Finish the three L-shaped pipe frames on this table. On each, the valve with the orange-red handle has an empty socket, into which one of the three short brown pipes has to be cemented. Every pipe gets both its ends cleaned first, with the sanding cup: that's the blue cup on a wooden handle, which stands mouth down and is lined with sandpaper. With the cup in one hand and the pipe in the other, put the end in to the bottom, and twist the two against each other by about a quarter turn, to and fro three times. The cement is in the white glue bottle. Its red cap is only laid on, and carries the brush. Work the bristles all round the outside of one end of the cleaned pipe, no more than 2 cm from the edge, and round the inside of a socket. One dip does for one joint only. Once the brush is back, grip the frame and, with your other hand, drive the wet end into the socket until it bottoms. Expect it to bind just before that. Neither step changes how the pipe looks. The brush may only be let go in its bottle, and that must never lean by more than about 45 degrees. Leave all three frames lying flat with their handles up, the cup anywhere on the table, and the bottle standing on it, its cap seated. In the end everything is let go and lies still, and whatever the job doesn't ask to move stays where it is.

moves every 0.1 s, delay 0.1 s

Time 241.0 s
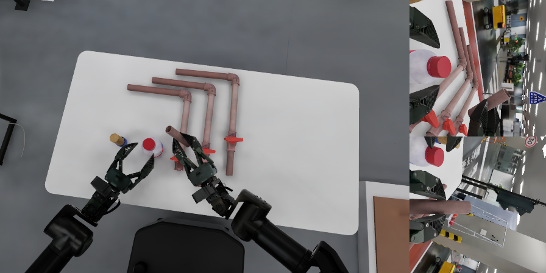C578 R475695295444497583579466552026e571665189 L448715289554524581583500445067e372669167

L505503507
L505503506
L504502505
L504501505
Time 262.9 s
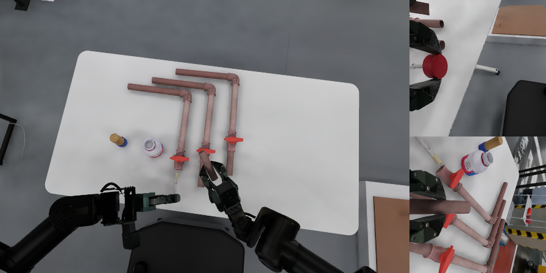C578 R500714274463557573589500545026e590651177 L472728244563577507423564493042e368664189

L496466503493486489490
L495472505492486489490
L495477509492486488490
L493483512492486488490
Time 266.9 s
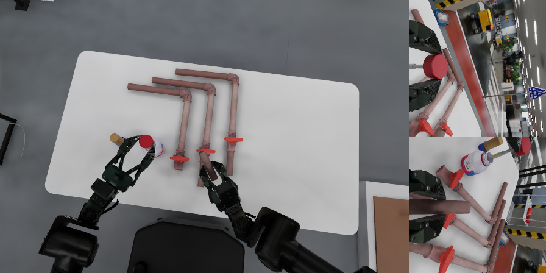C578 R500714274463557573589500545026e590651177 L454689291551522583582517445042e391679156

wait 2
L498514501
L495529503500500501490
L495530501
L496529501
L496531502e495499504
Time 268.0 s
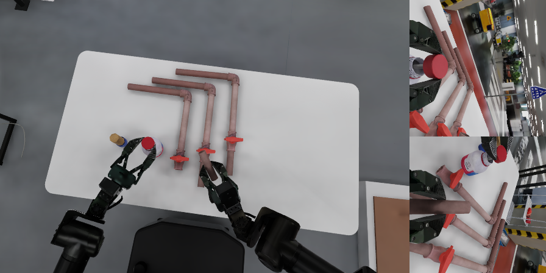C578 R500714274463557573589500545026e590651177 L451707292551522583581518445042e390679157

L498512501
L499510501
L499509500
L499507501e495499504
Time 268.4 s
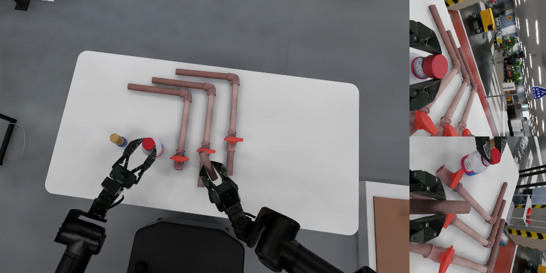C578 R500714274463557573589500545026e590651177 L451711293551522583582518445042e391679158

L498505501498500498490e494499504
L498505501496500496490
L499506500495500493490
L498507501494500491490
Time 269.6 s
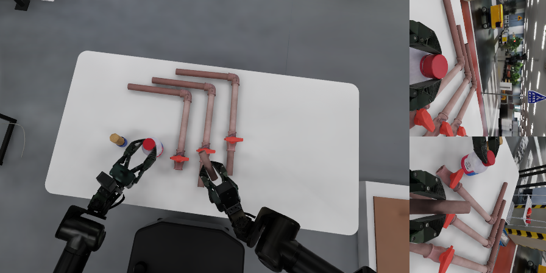C578 R500714274463557573589500545026e590651177 L450716293554522581583501444042e391679160

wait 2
L500501499499500500523
L500501499499500500523
L500501500500500500521
L500499500500500500510
hold
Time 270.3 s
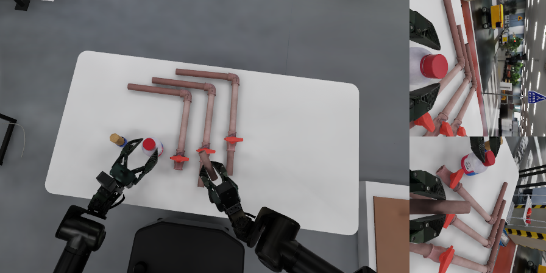C578 R500714274463557573589500545026e590651177 L450716293554523581583501444063e391679160

hold
hold
hold
L497499497501501501500
L495498494501502502500
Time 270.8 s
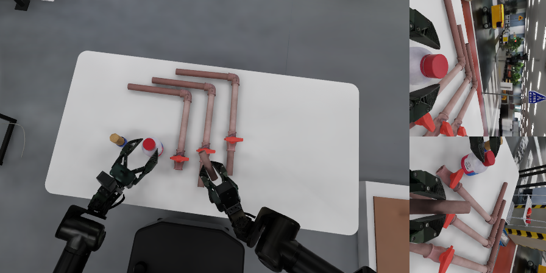C578 R500714274463557573589500545026e590651177 L450716293554523581583501444064e390679160

L491496487501504504500
L489494482501506505500
L489494481502508507500
L490493482503510508500
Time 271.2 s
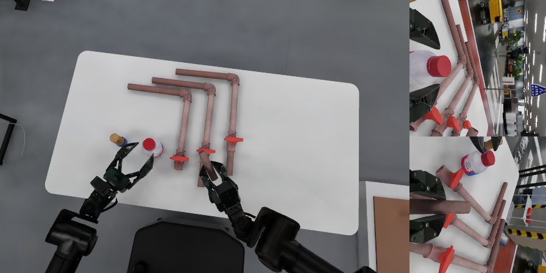C578 R500714274463557573589500545026e590651177 L447714288558524578579506439064e384676158

L495494488504512510500
L499496493505513511500
L504495498505514511500
L506496502505514512500
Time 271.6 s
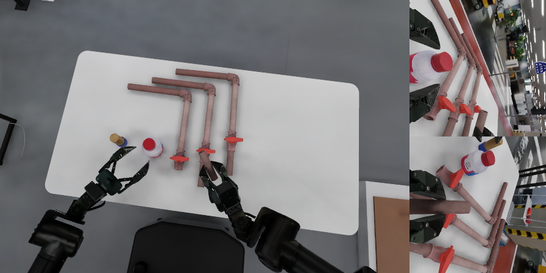C578 R500714274463557573589500545026e590651177 L446712283567529568566520427064e376671159

L508497504505514512496
L508497503505514512500
L508497503505515512500
L508497503505515512500
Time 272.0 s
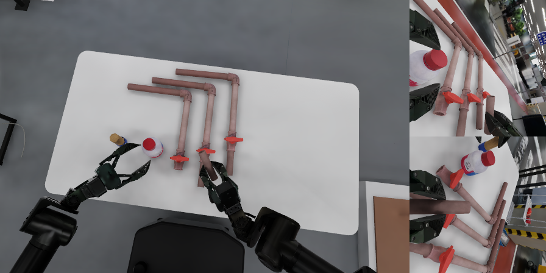C578 R500714274463557573589500545026e590651177 L449710284574537556545535418062e370668169

L507497504505514513500
L507497504505515513500
L507496504506515512500
L507496504506514512500
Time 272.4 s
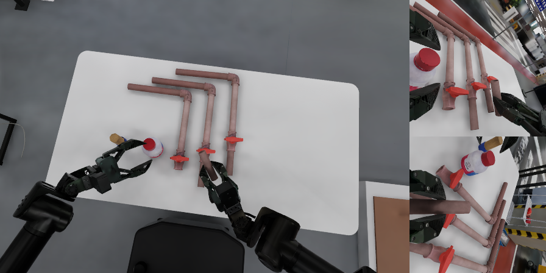C578 R500714274463557573589500545026e590651177 L452709284577547543519547414061e366664179

L507497503505514512495
L507496504505515512495
L506497505505515512495
L507496505505514512500
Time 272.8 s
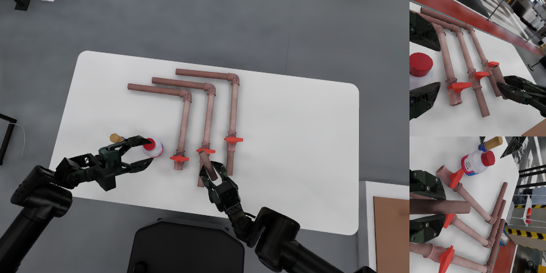C578 R500714274463557573589500545026e590651177 L455709285576557530493554416057e366661189

L507496505505514512500
L507496504506515512500
L507496505506514512500
L508496504505514512500
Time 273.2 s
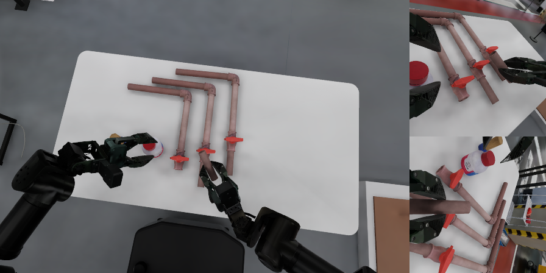C578 R500714274463557573589500545026e590651177 L457708286570569519466556424056e368659200

L508496504505515512500
L508495505505514512500
R497501497499502501490 L508495505505514512500
R494501495498504501490 L508495505506515512500
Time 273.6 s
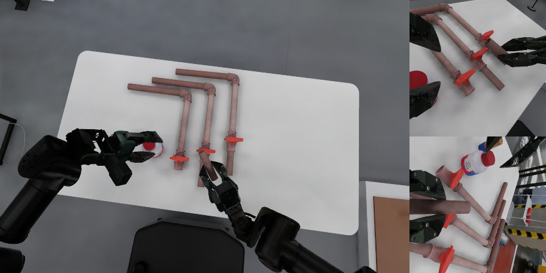C578 R500714274463557574590500545026e589652177 L460707286560579510442552438056e373657210

R487503489496507504490 L507496505506515512495
R482504486495509505490 L507496505505514512495
R476507480493511507490 L508499505505514512495
R473507478491513508490 L509501505505514512500
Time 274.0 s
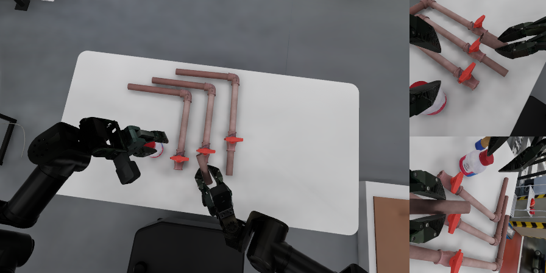C578 R495715270470560574594506533026e586656177 L463706287547588505422545456052e380655219

R472509477489512508490 L510507505505514512500
R472509479488511508490 L511511506505515512500
R476510481486510507490 L512517505505515512500
R477512482484508507490 L513519506505514512500
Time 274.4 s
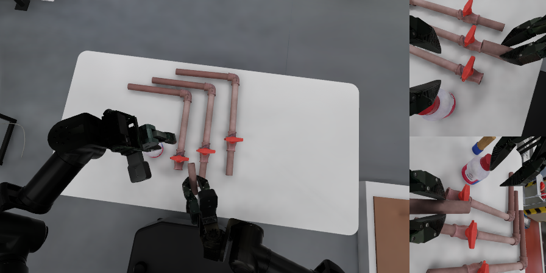C578 R484719260476570567597521512026e576666178 L467710289531595503407531480050e391652229

R479512484484507507490 L512521505505514513500
R479512485484507507490e476517499 L512520505505514513500
R481511485485507506490e476516498 L510520505504513511500
R483510487487506505490 L509518504503510508500
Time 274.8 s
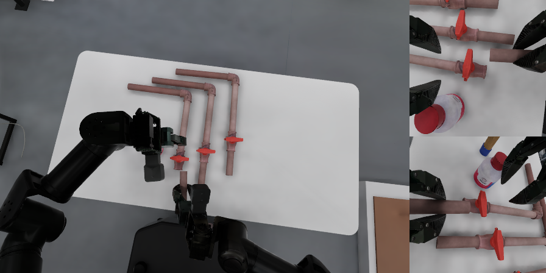C578 R477723254475580554595530498026e569671179 L472718291517598505402517498050e401650234

R487508490490505504490 L506515504503507507500
R490506492492504503490 L504512503502505505500
R492506493493503503490 L503510502501504503500
R494505494494503502490 L501508503501502503500
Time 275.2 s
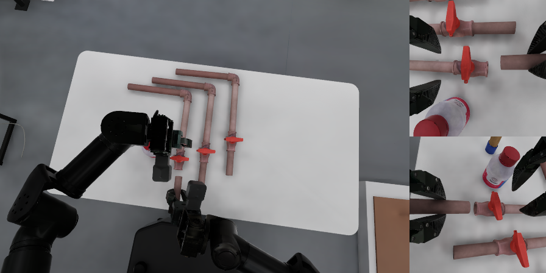C578 R472726250474586544593534488026e563674179 L474724292510599506401509508050e408649237

R496505495495503501490 L502507502501502503500
R495503496496502502490 L502506502
R496504496497501502490 L501506502501502501500
R496504496497502501490 L500506502
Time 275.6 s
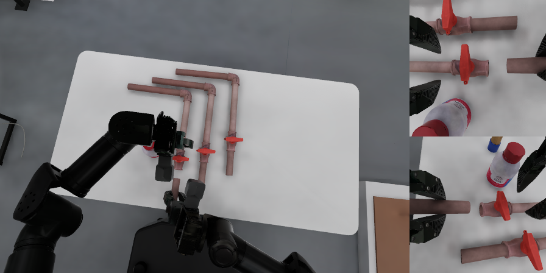C578 R470727249473588540592536483026e561675179 L475727292507599507401507511050e411648238

R496504496496502501490 L501505501
R497502497 L500503501
hold
hold
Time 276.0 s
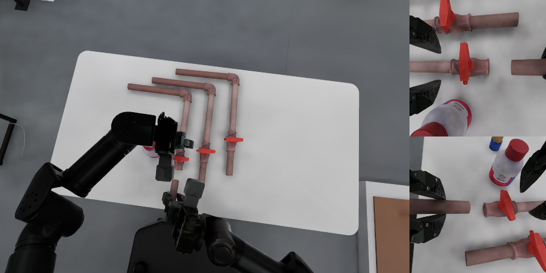C578 R469728248473589537591536481026e559676179 L475729292507599508401506512050e412648238

hold
R501503503 L500505500
R501506506498500500490 L501510500
R502507509 L501513500500500501492
R502505512499500500490 L500513499500500501492
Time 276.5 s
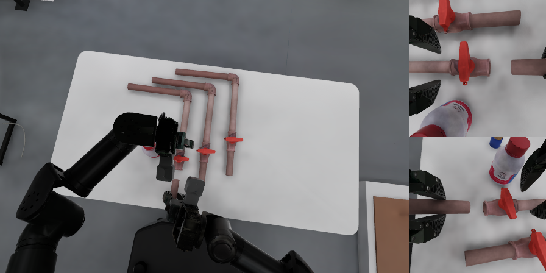C578 R469730249473589535591536480026e559676180 L475731293507599508401506512050e413649238

R501505509 L500511499500500500494
R500504508499500500490 L499510499
R500503506 L499508499
R501503507499500500490 L500507498
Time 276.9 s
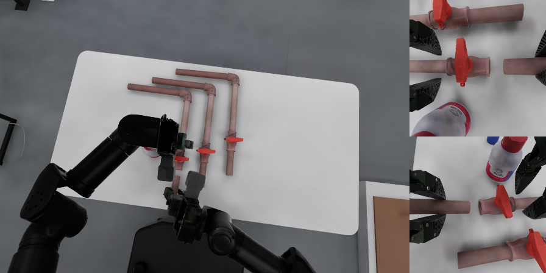C578 R469732252473590534591535479026e558675182 L475735293507599508401506512044e414649237

R501503507 L501507499
R501503507499501500490 L500507499
R500502504 L500504499499500501460
Re503497505 L500502499499500501460e501496502
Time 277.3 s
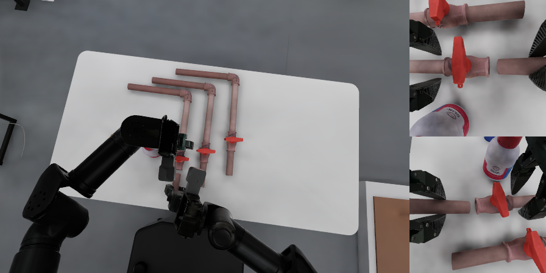C578 R470734254473591532591535478026e557675184 L475737293506599508401505512034e415649238

Re504496504 L500500500500500500467
L499499501501500500476
L499499501500500500476
L500500500500500500476
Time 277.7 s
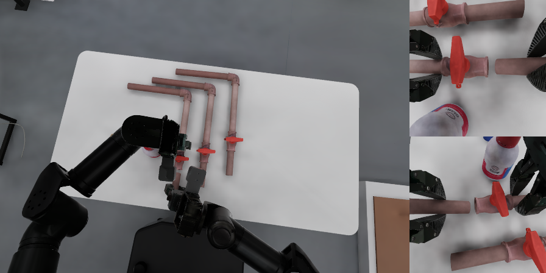C578 R470734254473591533591535477026e558674185 L475737293506599508401505512026e415649238

hold
hold
hold
hold
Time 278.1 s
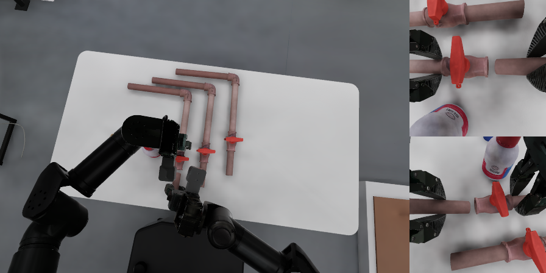C578 R470734254473591533591535478026e558674185 L475737293506599508401505512026e415649238

R500501503500499498490
R501502506501498495490
R501502507501498494490
R500502505501499496490
R500501505
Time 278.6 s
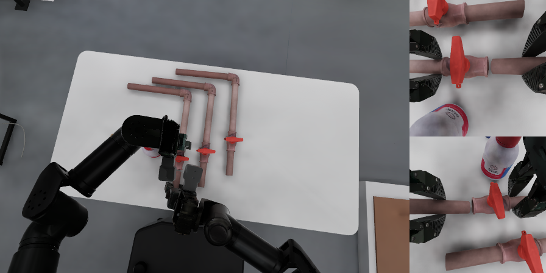C578 R470734256478592533593530480026e556674188 L475737293506599508401505512026e415649238

R500501505
R500499505
R500498504502500500490e503496504
R501499503504500500490e505498501
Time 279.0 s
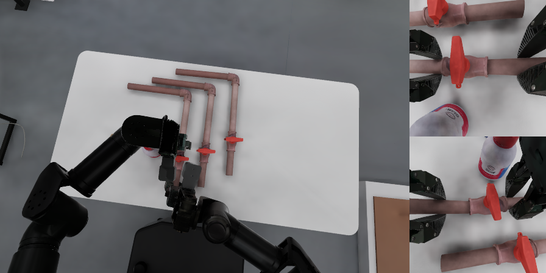C578 R470734258478592534593529480026e555673189 L475737293506599508401505512026e415649238

R502501501506500499490
R501502501507500498490
R500503500508500499490
R500504501510500499490
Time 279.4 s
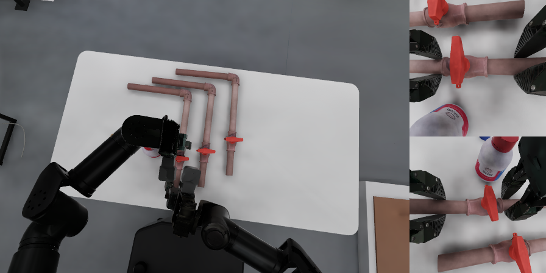C578 R470734259480589542594530483026e557673187 L475737293507599508401506512026e415649238

R500505501511500499490
R500506501511500499490
R500506502511500498490
R500505500507500499490
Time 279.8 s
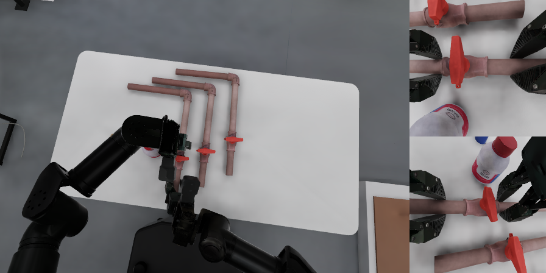C578 R471736260481581556595530488026e558675183 L475737293507599508401506512026e415649238

R500504500
R501503502502500500490
R501502502
R501502501
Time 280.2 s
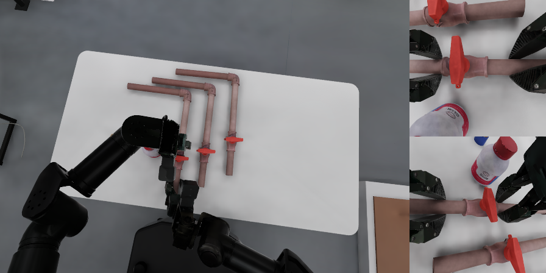C578 R470737261481578560595531490026e558676181 L475737293506599508401505512026e415649238

R502501501
R502501501
R502501501
R502501501
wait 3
R502499506 L501500498
R503498511501501500490 L500501497499501500490
R504497512 L501502495
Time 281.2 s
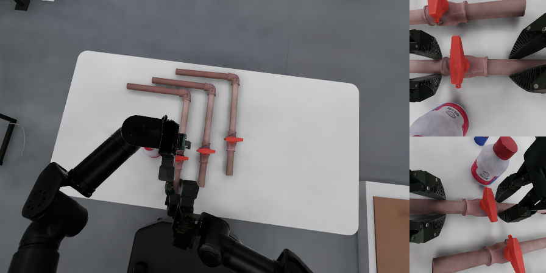C578 R470737261481578560595531490026e558676181 L474737293506599508401505511026e415649238

R506495513503502500490 L503502492498502499490
R508494514503503500490 L504503491498502499490
R508493515503503500490 L503504490498503499490
R507493513503502500490 L502504491498502500490
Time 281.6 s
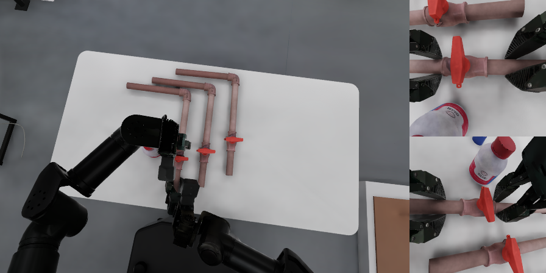C578 R470737262481577560594531490026e558676181 L475737293507599508401506512026e415648238

R507492513503503500490 L502504490498502500490
R506494511502502499490 L502503492
R504495508 L501503495499501500490
R504495508 L501502495
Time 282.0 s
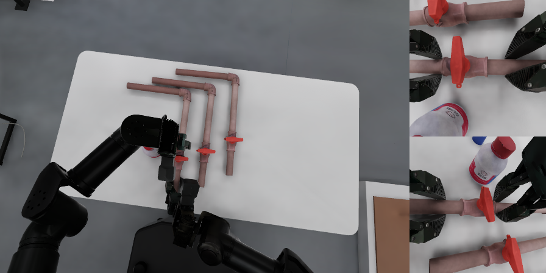C578 R470737262481578560594531490026e558676181 L475737293507600507401506512026e415648238

R503496506501501500490 L501501497
R501498503 L500501499500501500490
R501498503501500500490
R502498504
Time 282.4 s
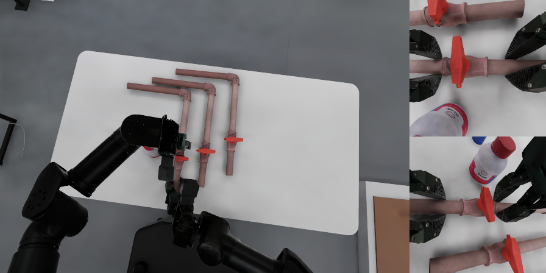C578 R470737262481578560595531490026e557676181 L475737293507600507401506512026e415648238

R502498504 Le498496502
R502498503 Le498496502
R501497503
R501497503
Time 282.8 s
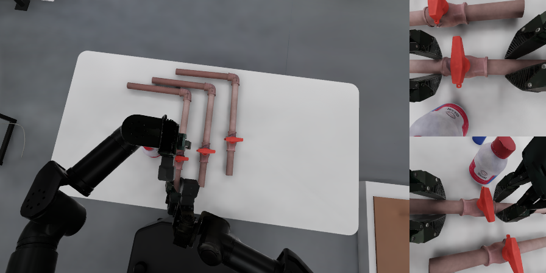C578 R470737262481577560595531490026e558676181 L475737293507599508401506512026e414647239

R501498503
R501498503
R501497503
R501498501 L500499500
R500499500 L500498500
R500499500500500500514 L500499500500500500515
R500499500500500500514 L500499500500500500515
R500499500500500500512 L500499500500500500513
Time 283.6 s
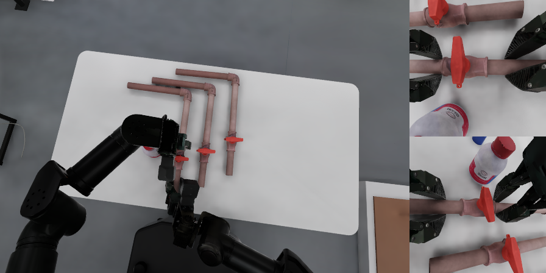C578 R471737262481577561595531490029e558676181 L475737292507599507401506512030e414647239

R499499500500500500506 L498500502501500501506
L498500502
L498500502
L498501501
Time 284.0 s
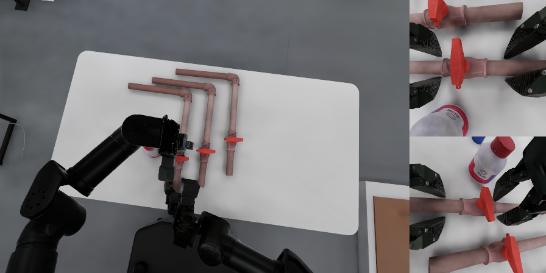C578 R471737262482577561595531490038e558676181 L476736292507599507401506512039e414647239

L498501501
R500495496 L498495500
R501491493 L499489499
R503484487500500500511 L500478499500500499511
